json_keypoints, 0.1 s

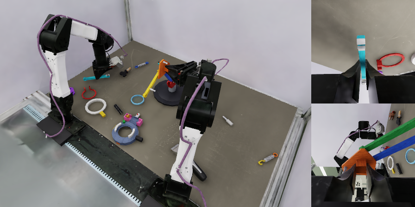R 378 -10 228, 24 97 0, 1 0 -100, 21. L 289 397 43, -2 0 -100, -63 -78 2, 10. Camera -230 -399 776, 54 42 -73, 60 -80 -1
{"right": {"points": [349.0, -126.9, 228.0, 377.9, -10.4, 248.5, 378.3, -10.5, 207.3]}, "left": {"points": [292.4, 397.3, 162.8, 280.1, 385.7, 43.1, 298.8, 408.9, 42.6]}}

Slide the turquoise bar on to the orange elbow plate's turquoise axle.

{"right": {"points": [348.9, -126.9, 228.0, 377.9, -10.5, 238.1, 378.0, -10.5, 217.6]}, "left": {"points": [285.0, 377.3, 171.6, 276.5, 372.6, 51.6, 292.5, 384.5, 51.6]}}
